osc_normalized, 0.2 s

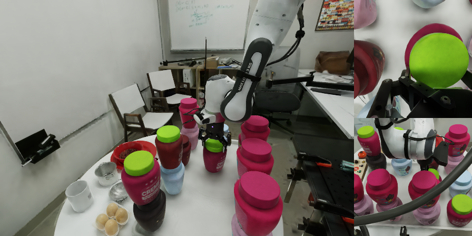R 501 -175 131, 0 -1 -100, -99 16 -1, 83. Camera 444 474 638, 29 -84 -46, -95 -30 -6

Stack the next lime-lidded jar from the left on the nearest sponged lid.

[0.000, 0.000, 0.000, 0.000, 0.000, 0.000, -1.00]
